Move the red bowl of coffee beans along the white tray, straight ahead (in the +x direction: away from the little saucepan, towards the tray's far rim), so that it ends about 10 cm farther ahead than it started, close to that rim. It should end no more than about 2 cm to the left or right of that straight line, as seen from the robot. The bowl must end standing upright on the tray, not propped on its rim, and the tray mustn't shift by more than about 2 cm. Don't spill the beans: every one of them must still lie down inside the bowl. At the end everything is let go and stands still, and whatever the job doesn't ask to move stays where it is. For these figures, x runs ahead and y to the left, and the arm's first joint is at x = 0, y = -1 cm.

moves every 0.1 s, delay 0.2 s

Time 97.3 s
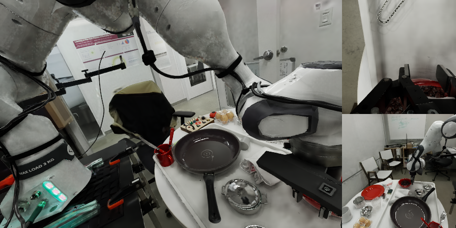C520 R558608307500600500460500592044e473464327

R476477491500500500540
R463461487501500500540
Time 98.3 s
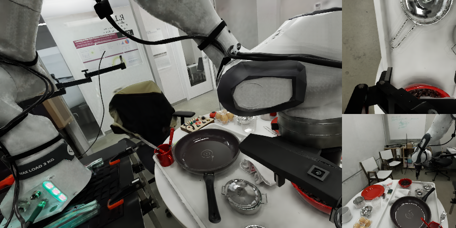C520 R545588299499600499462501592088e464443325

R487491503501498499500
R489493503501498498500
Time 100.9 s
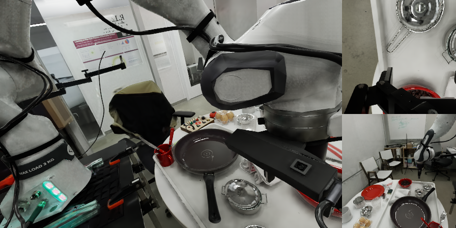C520 R541585300500600500460500592088e461438324

done
